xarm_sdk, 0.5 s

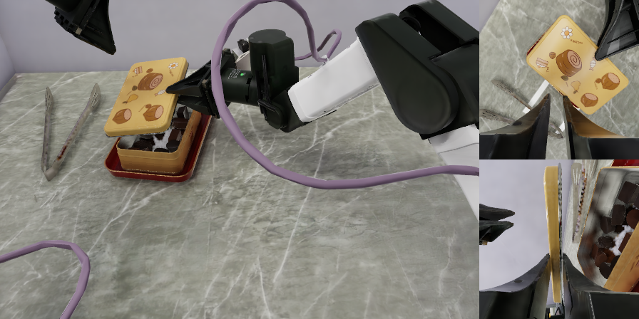R 465 131 127, 45 88 -12, 10 -19 -98, 14. L 486 238 213, 41 -55 -72, -80 -61 1, 19. Camera -138 12 516, 73 2 -68, 0 -100 -2
right.set_servo_cartesian([464.7, 131.4, 127.3, -97.3, -10.1, -26.0])
right.set_gripper_position(137)
left.set_servo_cartesian([485.8, 237.8, 212.7, 179.3, -43.5, -52.3])
left.set_gripper_position(184)

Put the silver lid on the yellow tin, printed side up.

right.set_servo_cartesian([468.3, 132.9, 81.8, -100.3, -8.2, -26.6])
right.set_gripper_position(0)
left.set_servo_cartesian([485.7, 237.6, 212.8, 179.3, -43.6, -52.3])
left.set_gripper_position(175)
